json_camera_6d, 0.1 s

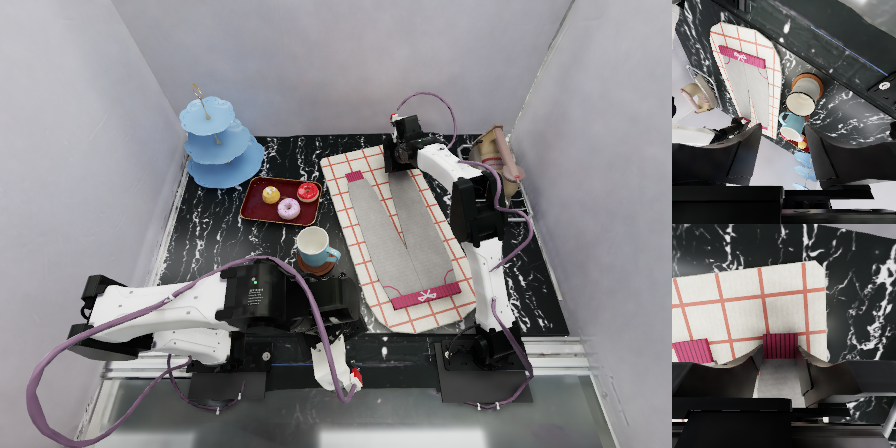R 198 -191 1057, -9 -16 98, 98 -16 6, 53. L -5 159 618, 41 38 83, -84 52 17, 69. Camera 850, -3 -51 -86
{"right": {"position": [0.198, -0.191, 1.057], "rotation": [-0.150, -0.974, -0.168, 0.985, -0.163, 0.063], "gripper": 0.053}, "left": {"position": [-0.005, 0.159, 0.618], "rotation": [0.366, 0.765, -0.529, -0.836, 0.521, 0.175], "gripper": 0.069}}

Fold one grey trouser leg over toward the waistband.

{"right": {"position": [0.195, -0.199, 1.040], "rotation": [-0.161, -0.976, -0.144, 0.983, -0.171, 0.065], "gripper": 0.042}, "left": {"position": [-0.005, 0.159, 0.618], "rotation": [0.366, 0.765, -0.530, -0.835, 0.521, 0.175], "gripper": 0.070}}
